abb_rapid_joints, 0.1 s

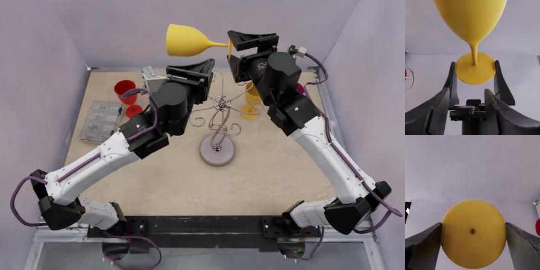R joints 34 79 90 -13 19 87, 378 -77 490, 97 26 -1, 0 -5 -100, 75. L joints -57 80 89 -12 -44 -92, 306 -8 479, 97 -24 -2, 2 -2 100, 40. Camera -165 5 968, 49 0 -87, 0 -100 0
T_ROB_R: MoveAbsJ [33.6,78.6,90.1,-13.0,19.1,87.3], vmax, fine, tool0;
T_ROB_R: g_MoveTo 75.0;
T_ROB_L: MoveAbsJ [-57.4,80.4,89.0,-11.9,-43.7,-91.6], vmax, fine, tool0;
T_ROB_L: g_MoveTo 40.0;

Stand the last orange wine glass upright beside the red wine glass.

T_ROB_R: MoveAbsJ [34.3,78.8,87.9,-10.8,19.2,90.1], vmax, fine, tool0;
T_ROB_R: g_MoveTo 61.0;
T_ROB_L: g_MoveTo 40.3;
